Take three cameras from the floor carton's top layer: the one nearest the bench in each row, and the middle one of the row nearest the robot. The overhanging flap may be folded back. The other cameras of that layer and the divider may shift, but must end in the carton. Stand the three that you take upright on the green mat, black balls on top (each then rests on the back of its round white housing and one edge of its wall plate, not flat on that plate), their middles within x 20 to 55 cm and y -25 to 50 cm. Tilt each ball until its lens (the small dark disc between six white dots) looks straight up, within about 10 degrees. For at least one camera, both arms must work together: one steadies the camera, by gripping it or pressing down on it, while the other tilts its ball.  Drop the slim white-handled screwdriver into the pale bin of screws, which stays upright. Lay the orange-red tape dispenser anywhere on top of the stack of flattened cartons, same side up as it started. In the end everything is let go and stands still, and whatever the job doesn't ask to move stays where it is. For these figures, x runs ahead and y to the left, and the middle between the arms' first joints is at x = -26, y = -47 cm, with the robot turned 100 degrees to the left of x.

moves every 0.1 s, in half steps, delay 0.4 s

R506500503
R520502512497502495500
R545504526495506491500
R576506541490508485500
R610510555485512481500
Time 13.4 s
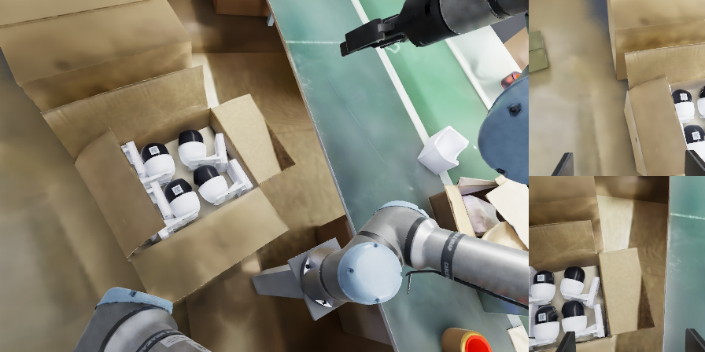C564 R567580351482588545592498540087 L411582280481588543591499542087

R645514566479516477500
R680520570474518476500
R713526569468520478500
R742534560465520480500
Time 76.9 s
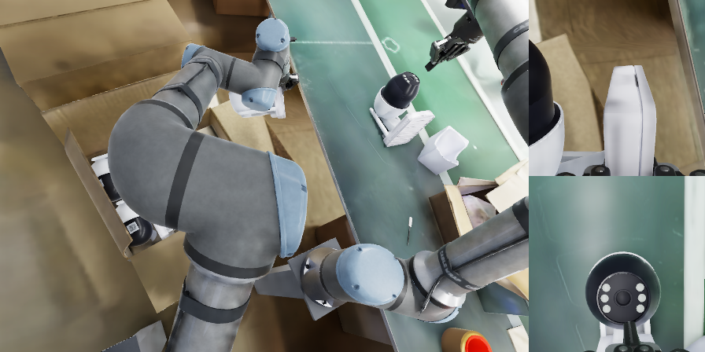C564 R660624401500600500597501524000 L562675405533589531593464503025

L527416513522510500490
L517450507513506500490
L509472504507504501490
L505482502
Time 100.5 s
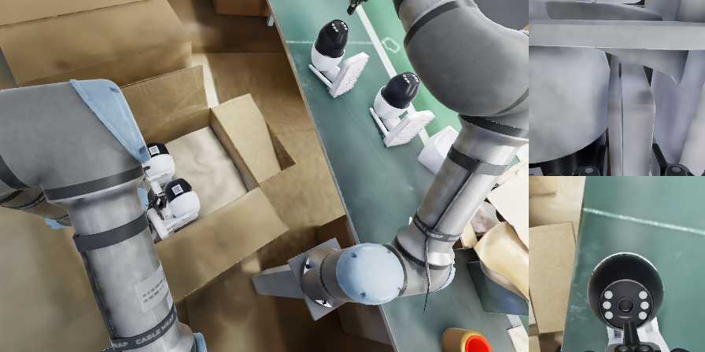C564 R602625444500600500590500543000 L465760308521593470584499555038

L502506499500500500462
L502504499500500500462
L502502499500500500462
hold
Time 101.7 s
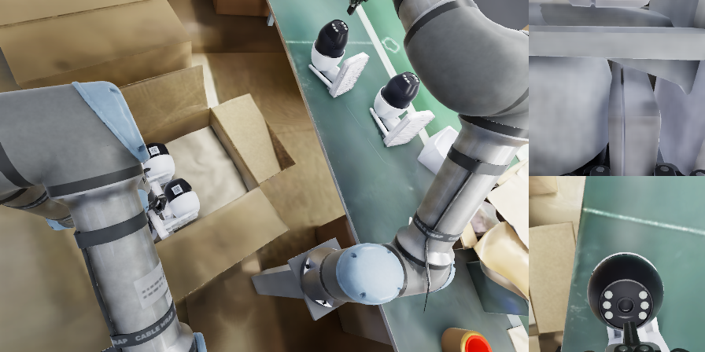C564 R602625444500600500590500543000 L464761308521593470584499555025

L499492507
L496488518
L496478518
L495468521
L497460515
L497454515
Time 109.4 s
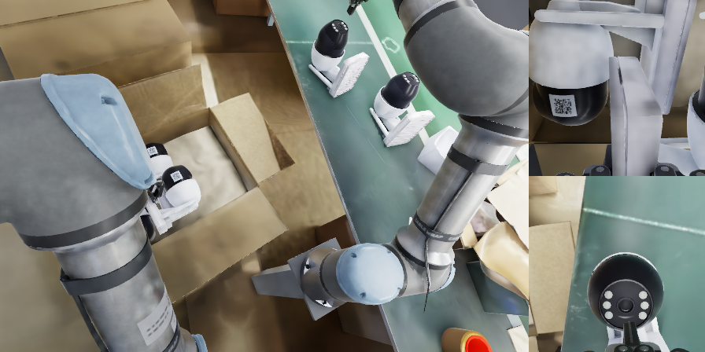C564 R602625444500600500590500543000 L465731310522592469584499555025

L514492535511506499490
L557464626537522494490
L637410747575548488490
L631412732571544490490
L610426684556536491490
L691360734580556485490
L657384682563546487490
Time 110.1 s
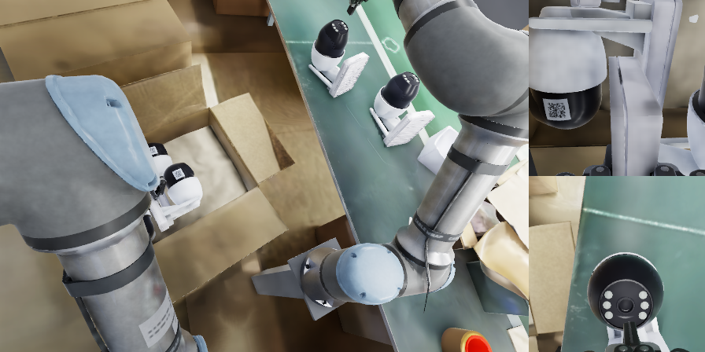C564 R602625444500600500590500543000 L468729319522594475586493550025

L631400646553536490490
L736316690581560482490
L695346646565550486490
L664370619554542487490
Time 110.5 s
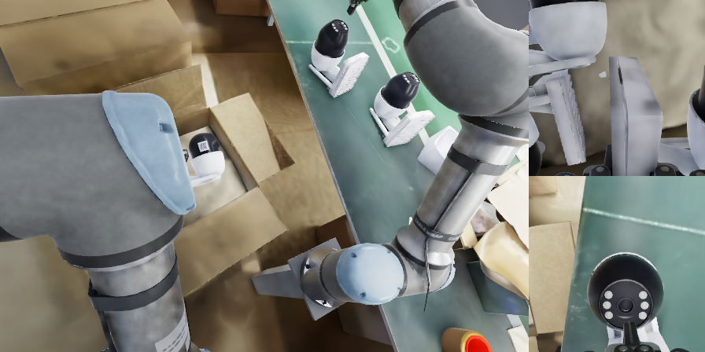C564 R602625444500600500590500543000 L487717346524597500593477527025

L766282631580564480490
L716322597564552484490
L677350574552542486490
L754278563571560481490
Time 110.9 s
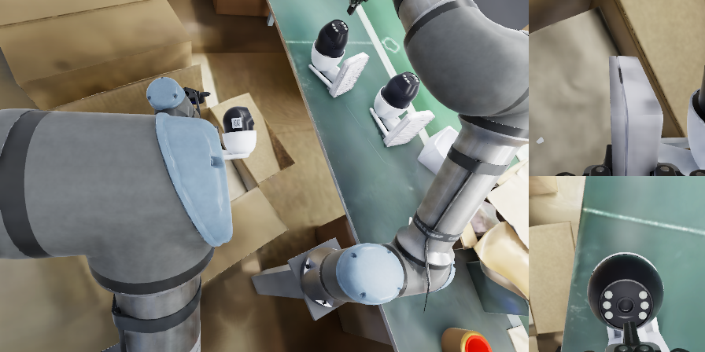C564 R602625444500600500590500543000 L509700365532593520594467500025

L699324540555546485490
L663354530545538487490
L700316510555546485490
L650360502543536487490
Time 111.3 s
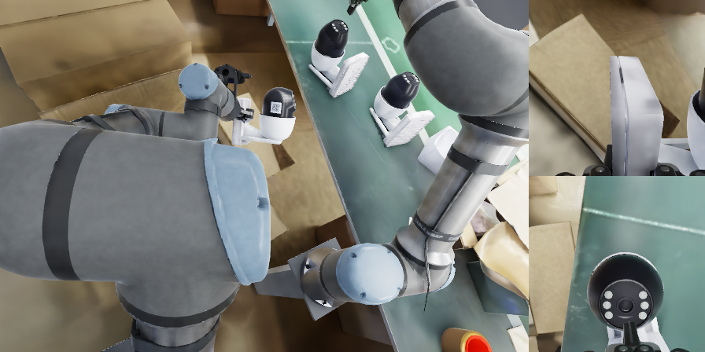C564 R602625444500600500590500543000 L533680376543583534590465473025

L656354495543536487490
L610394494531526490490
L571428494521516493490
L539456497512510496490
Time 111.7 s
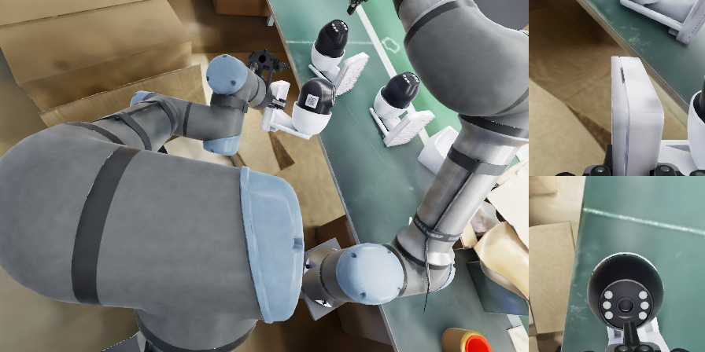C564 R602625444500600500590500543000 L559658379557570543579469447025

L521476500508504498490
L510484502
L505490502
L502492504
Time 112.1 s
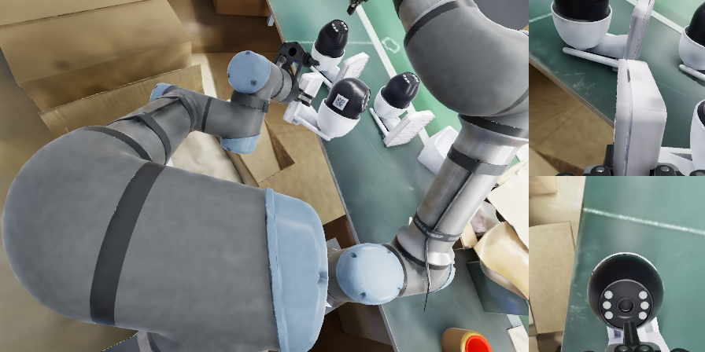C564 R602625444500600500590500543000 L570648378563564544573472437025

L499494503
hold
hold
hold
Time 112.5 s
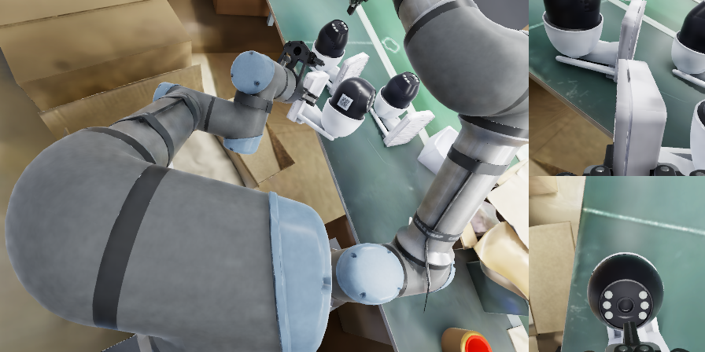C564 R602625444500600500590500543000 L571647378563563545572473436025

hold
hold
hold
hold
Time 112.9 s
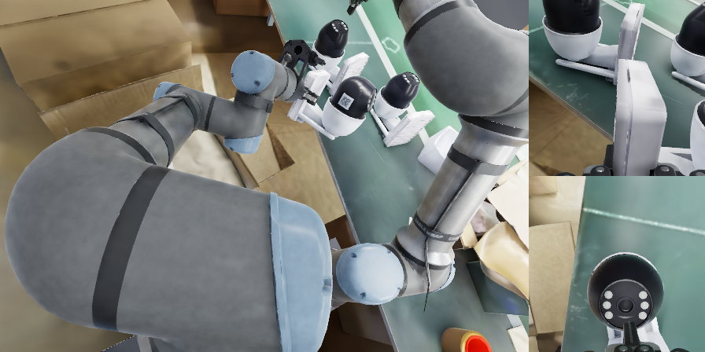C564 R602625444500600500590500543000 L571647379563563545572473436025

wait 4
L519502510506506499490
L568504534524518499490
L634510561548536497490
L701522568572552496490
L741536558588562495490
L697534539571550494490
L686542515570546495490
L646538498554536496490
L603530493539526497490
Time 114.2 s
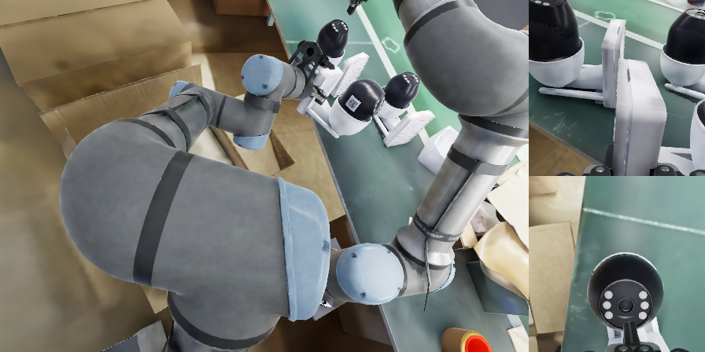C564 R602625444500600500590500543000 L587648387571552547561487422025

L568520491526516498490
L537512494512510498490
L520508494506504499490
L512504496
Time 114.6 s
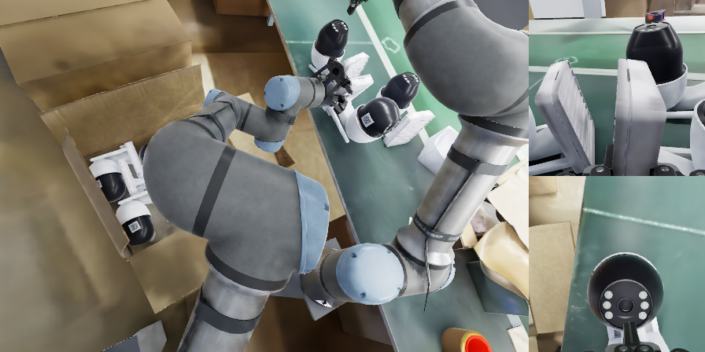C564 R602625444500600500590500543000 L609652389581537545545511411025

L507504496
L504502498
hold
hold
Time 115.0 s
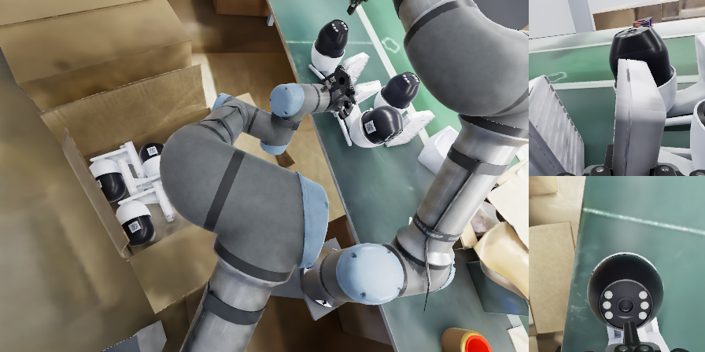C564 R602625444500600500590500543000 L612653388582535545543514411025

hold
hold
R500500500500524500500 L499506503
R500500500500544500500 L500512504499500503490
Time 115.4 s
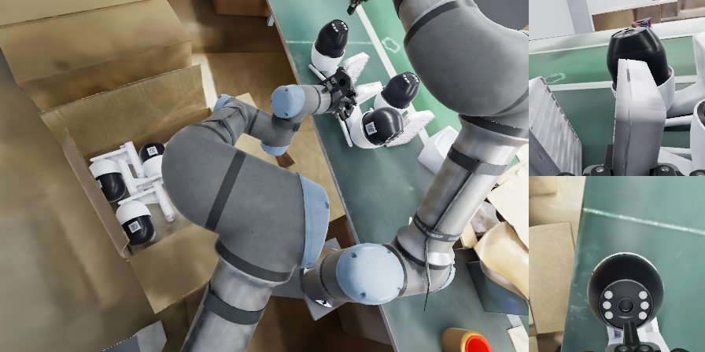C564 R602625444500600500590500543000 L613654388582535545542514411025

R500500500500562500500 L502518504497500504490
R500500500500570500500 L503520505497500506490
R500500500500564500500 L502520504497502506490
R500500500500564500500 L502518504
R500498500500562500500 L502516504
R500498500500560500500 L502516504
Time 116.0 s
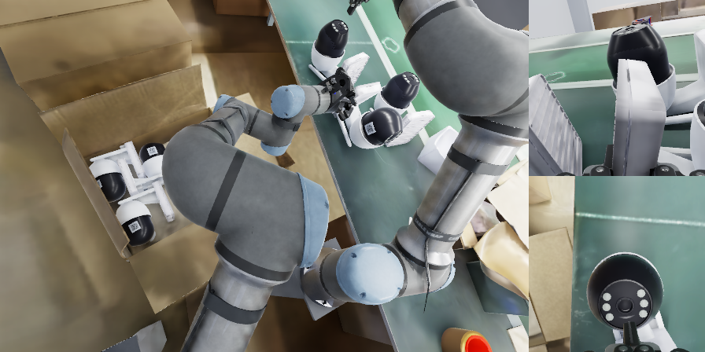C564 R602625444500600500597500526000 L613655388582536545542514411025

R500498500500558500500 L502514504499500503490
R500498500500554500500 L501514502
R500498500500548500500 L501512502
R500498500500544500500 L501512502
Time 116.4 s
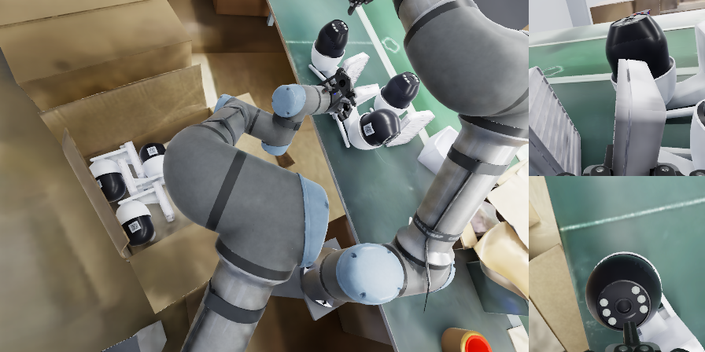C564 R602625444500600500600500499000 L613657389582538544541514410025

R500498500500534500500 L501510502
R500498500500534500500 L500512500498500501490
R500498500500534500500 L500514500
R500498500500536500500 L500516500
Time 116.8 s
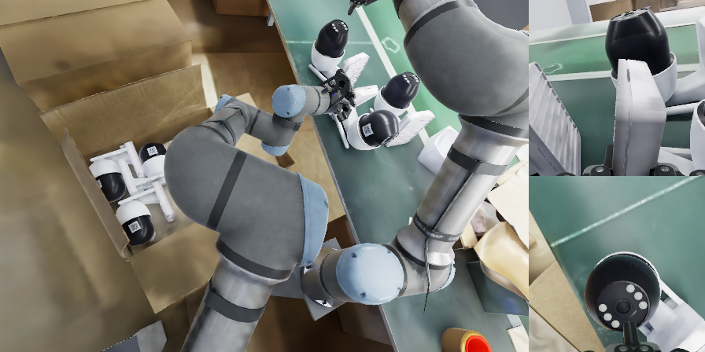C564 R602625444500600500597500476000 L613658389581539544541515410025

R500500500500538500500 L500518500
R500500500500538500500 L500518500
R500500500500540500500 L501520497
R500500500500540500500 L501522497
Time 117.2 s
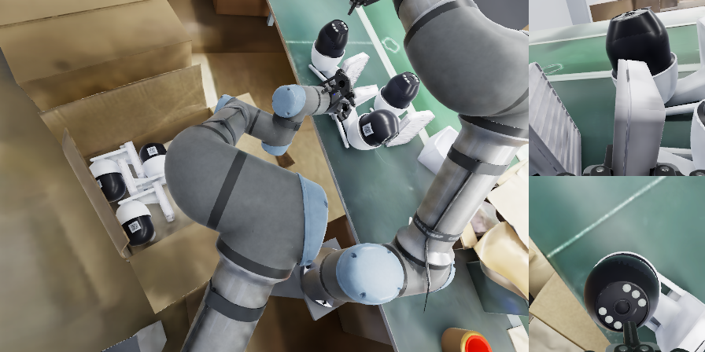C564 R602625444500600500593500464000 L613658390581538544541515410025

R498498501500540500500 L501522497497500504490
R498498501500540500500 L501524497
R498500501500532500500 L502522495
R498500501500568500500 L502520495
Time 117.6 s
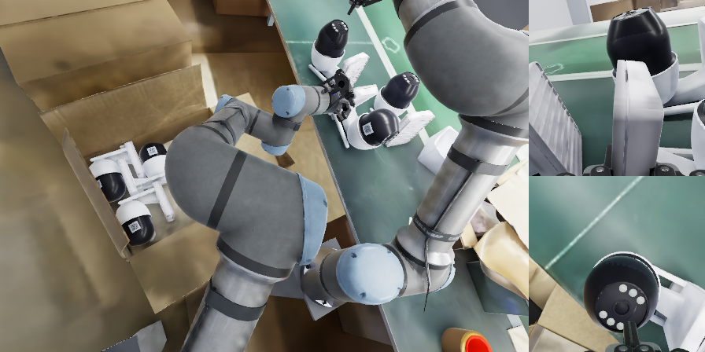C564 R602625444500600500585500447000 L613659390581538544542515410025

R500500500500604500500 L502518495
R500500500500638500500 L502518495
R498500501500662500500 L503518494
R498500501500674500500 L503518494
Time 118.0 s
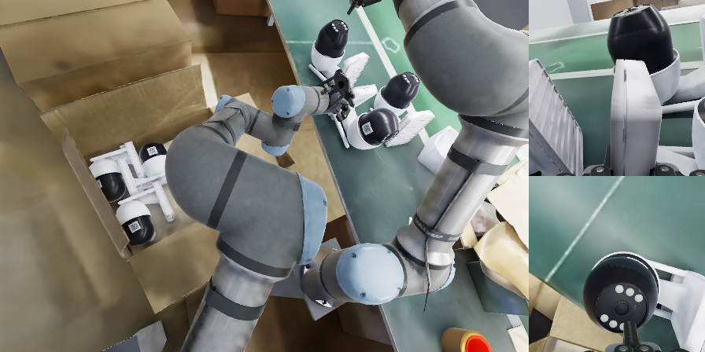C564 R602625444500600500573500432000 L613659390581539544542516410025

R498500501498680501500 L503518494
R498500501501684502500 L503518494
R498500501501686502500 L503518494
R498500501500690500500 L503518494
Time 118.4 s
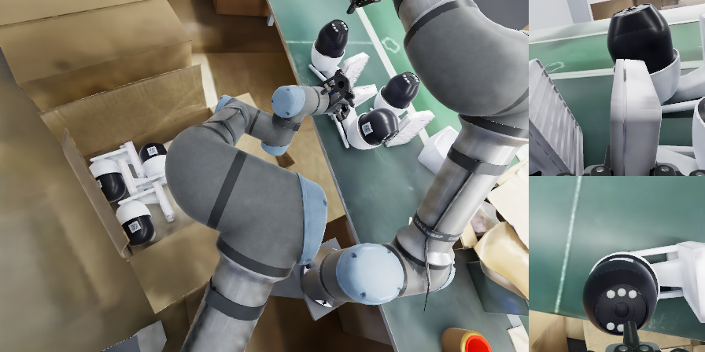C564 R602625444500600500528500404000 L613659390581539544542516410025

R500500500500694500500 L503518494
R500500500500652500500 L503518494
R500498500500612500500 L503518494
R500498500500572500500 L503518494
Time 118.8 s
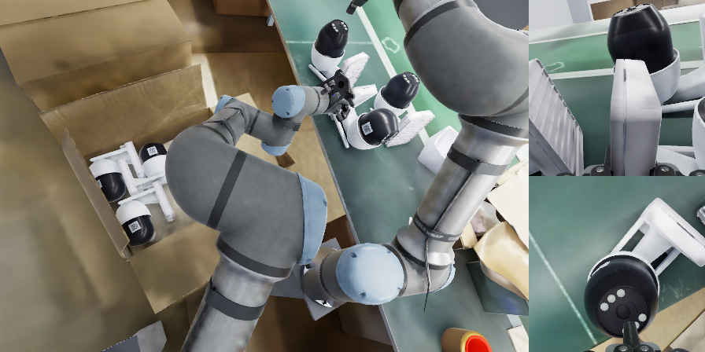C564 R602625444500600500459500409000 L613659390581539544542516410025

R500498500500540500500 L503518494
R500498500500520500500 L503518494
R500498500500508500500 L503518494
L503518494
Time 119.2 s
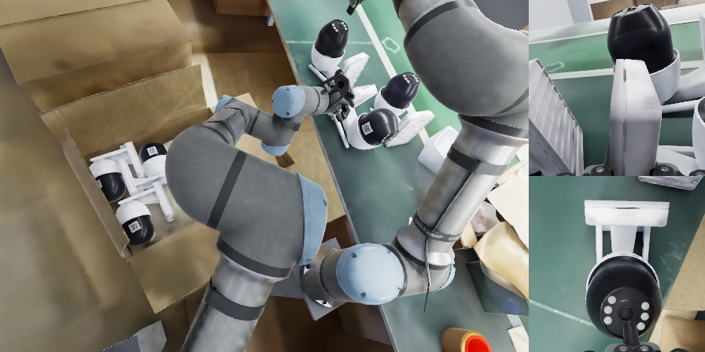C564 R602625444500600500415500447000 L613659390581539544542516410025

L503518494
L503518494
L503518494
L503518494
